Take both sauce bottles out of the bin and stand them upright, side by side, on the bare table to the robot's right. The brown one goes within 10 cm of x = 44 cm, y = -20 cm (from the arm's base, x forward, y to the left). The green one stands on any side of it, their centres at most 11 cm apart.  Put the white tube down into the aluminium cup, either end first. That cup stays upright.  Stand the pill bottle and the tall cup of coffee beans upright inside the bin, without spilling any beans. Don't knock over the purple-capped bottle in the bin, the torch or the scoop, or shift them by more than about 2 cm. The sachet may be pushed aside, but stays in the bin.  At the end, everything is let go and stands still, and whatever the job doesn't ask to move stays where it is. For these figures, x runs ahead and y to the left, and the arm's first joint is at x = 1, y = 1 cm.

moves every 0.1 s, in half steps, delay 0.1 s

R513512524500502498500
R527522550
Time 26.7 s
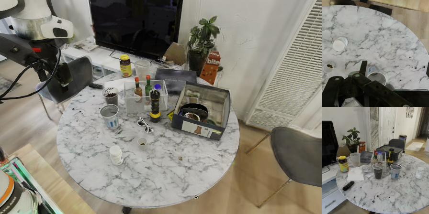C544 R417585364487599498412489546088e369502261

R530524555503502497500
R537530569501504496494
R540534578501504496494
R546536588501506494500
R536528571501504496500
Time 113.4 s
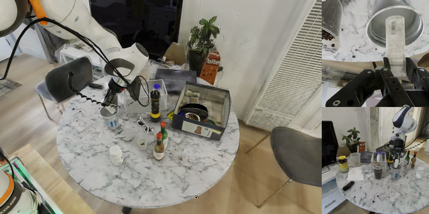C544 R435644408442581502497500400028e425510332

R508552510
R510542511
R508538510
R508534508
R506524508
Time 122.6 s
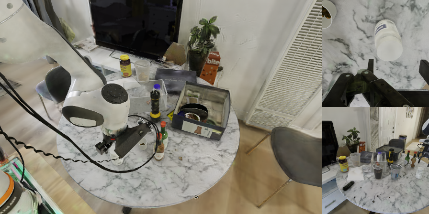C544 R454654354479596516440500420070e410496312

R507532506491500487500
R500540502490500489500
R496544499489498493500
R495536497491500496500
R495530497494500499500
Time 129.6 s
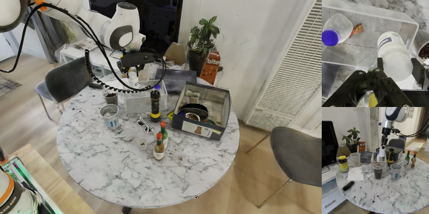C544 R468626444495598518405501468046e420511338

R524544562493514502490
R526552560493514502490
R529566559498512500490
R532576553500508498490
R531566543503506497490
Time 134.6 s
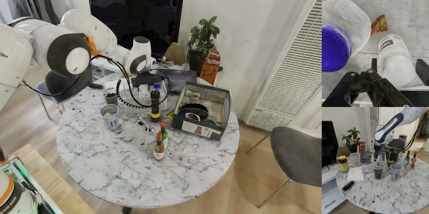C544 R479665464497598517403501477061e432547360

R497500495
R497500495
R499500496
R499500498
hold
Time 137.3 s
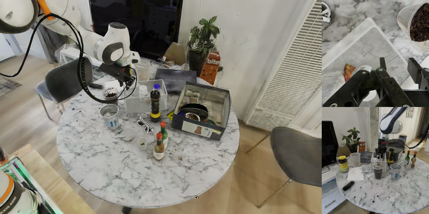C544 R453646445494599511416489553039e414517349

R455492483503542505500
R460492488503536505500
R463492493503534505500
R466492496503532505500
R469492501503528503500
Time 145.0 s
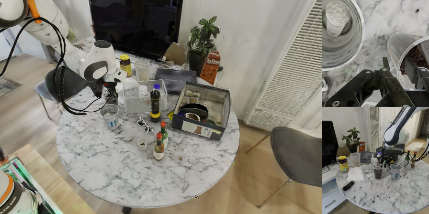C544 R437660436493599513449485584029e408516350

R499500498498500501472
R499500498498500501482
R499500498498500501492
R499504496
R499504498
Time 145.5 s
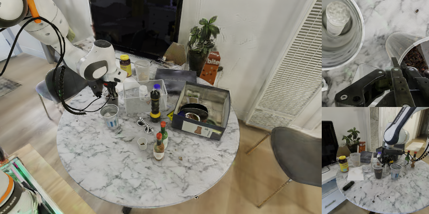C544 R437660436492599513449485584004e408516350

R499504498
R499504498
R499504498
R498504500
R500504500
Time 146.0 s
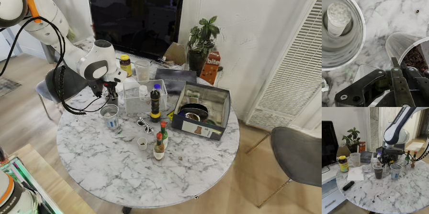C544 R437660436492599513449485584004e408515350

R495468495
R492432492496500501496
R497384497498488501496
R504342507500476500496
R517318515502462499496
R519358513505468497496
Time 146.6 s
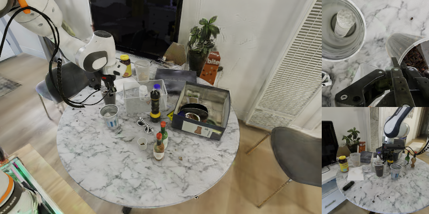C544 R436648434488599508444486582004e406511345

R530364514505464495496
R550382516505458495496
R569380521505448497496
R592402529505450497496
R605426532505454497496
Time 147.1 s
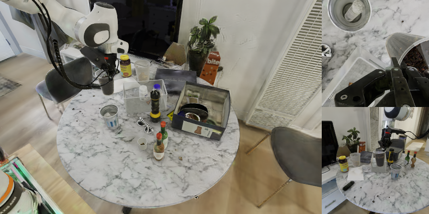C544 R441624436485599506426485565004e405504336

R611452534505458495496
R585478531503470495496
R587502538503472495496
R591516541501470494496
R604520544503466495496
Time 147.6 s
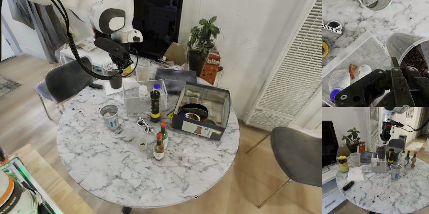C544 R455616437483598505414483548004e410507337

R595518542503472495496
R592532543503472497496
R588546544503472497496
R589558549503468497496
R572548543503476495496
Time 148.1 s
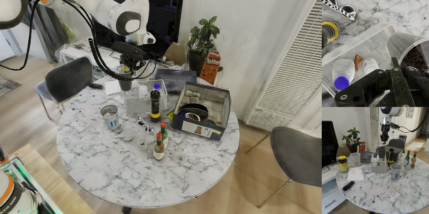C544 R468621440482598502407482533004e417515344

R561560546506484493496
R550570547509490490496
R544566546511492490496
R537578540511494488496
R533586533511496490496
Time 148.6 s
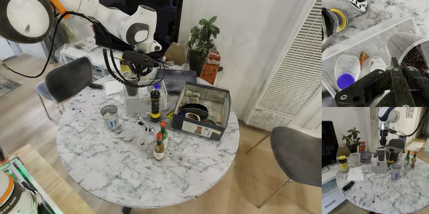C544 R475632443483598501405483526004e422524351

R528572530510498492496
R525574525510498492496
R523572524510498494496
R521554524510498494496
R519552523510498494496
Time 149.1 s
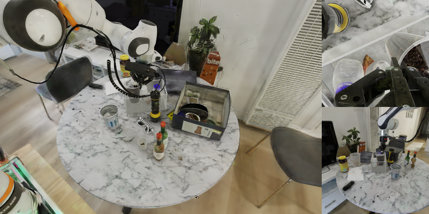C544 R476646443484599500404484525004e424529354

R518546525510498494496
R518542525512498495496
R518534525512498495496
R517528525509500496496
R513524522509500496496
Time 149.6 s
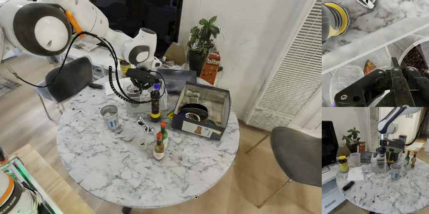C544 R476654443484599500404485525004e425533356

R513522522509500496496
R511520521509500498496
R513516522509500496496
R515512524509500496496
R517508525511500497496
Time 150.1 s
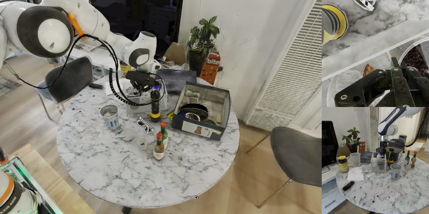C544 R475657442483599498404484525004e426534357

R516506527511500497496
R516504527511500497496
R516510527511500497496
R515516522509500496496
R511516515507500498496
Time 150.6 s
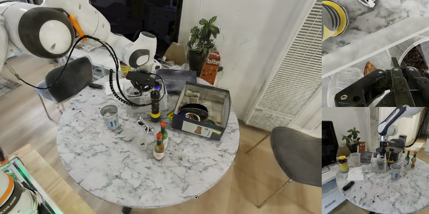C544 R476657443484599501404485524004e426535357

R507512512
R505508512
R505508512
R504508509504500499519
R504508509502500499519
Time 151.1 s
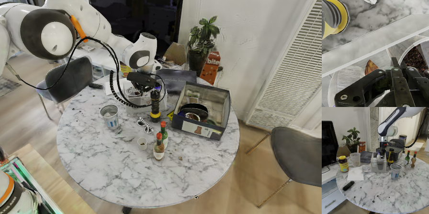C544 R477658444485599502404485524004e427535357

R503508505502500500519
R501506504500500500515
R501500502500500500505
R502496500
R500494500
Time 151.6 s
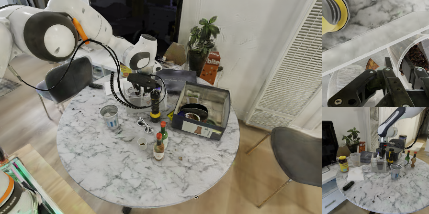C544 R477660445485599503404485524023e427537357

R499494498
R499496496
R497496495
R497496495
R497496495
R497496495
R497496495
R497496495
R497496495
R497498495
R497498495
R497498495
R497498495
R497498495
R497498495
R497498495
R499500496
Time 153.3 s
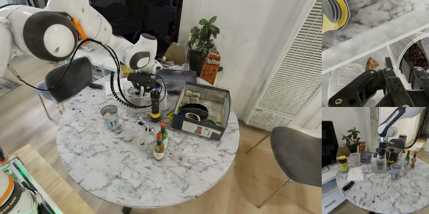C544 R477659446485599503404485524022e427536357

hold
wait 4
R502476500
R500450502
R493418494500500500505
R487394485500500500505
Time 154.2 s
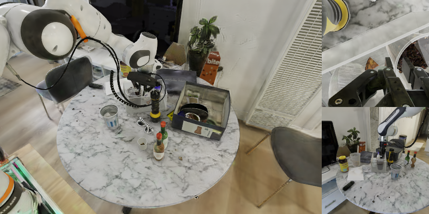C544 R477656445485599503404485524023e427534356

R473388467500500500514
R463392450499500498510
R458410444499500498514
R458426446499500498506
R471456460499500498505
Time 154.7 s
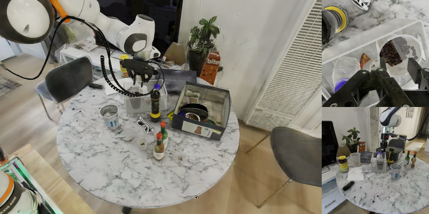C544 R473637441484599504404484523041e422522349

R484478473
R493496486
R500504494
R504506501
R505502505
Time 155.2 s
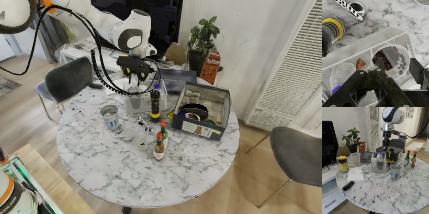C544 R470633436483599503404483523044e419516345

R508500508
R508500508
R508500508
R507500506
R505500505
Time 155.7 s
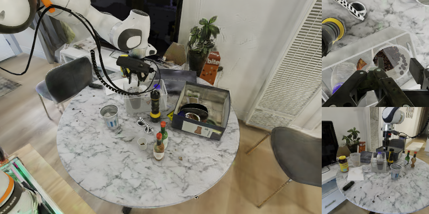C544 R470633436485599503404485523044e419516345

R503500503
hold
hold
hold
hold
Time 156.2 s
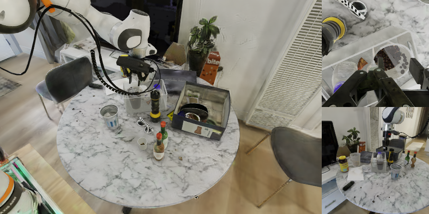C544 R470633436485599503404485523044e419516345

hold
hold
hold
hold
hold
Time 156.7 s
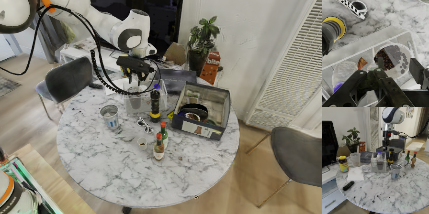C544 R470633436485599503404485523044e419516345

hold
hold
hold
hold
hold
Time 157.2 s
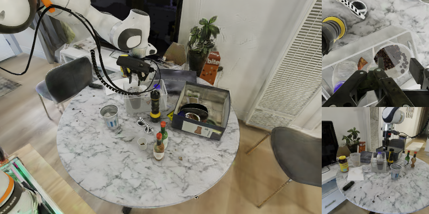C544 R470633436486599503404485523044e419516345

done
